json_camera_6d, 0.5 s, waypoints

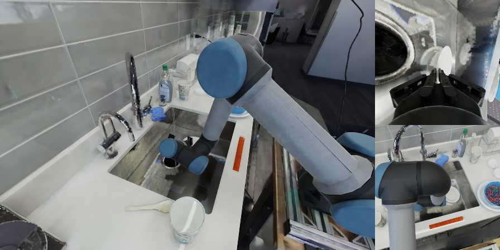R 15 131 918, 32 14 94, 35 -94 2, 5. Camera 698, 4 -80 -60
{"arm": {"position": [0.015, 0.131, 0.918], "rotation": [-0.878, -0.324, 0.353, 0.353, -0.935, 0.021], "gripper": 0.005}}

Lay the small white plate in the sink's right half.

{"arm": {"position": [0.017, 0.134, 0.919], "rotation": [-0.876, -0.320, 0.361, 0.354, -0.935, 0.031], "gripper": 0.000}}
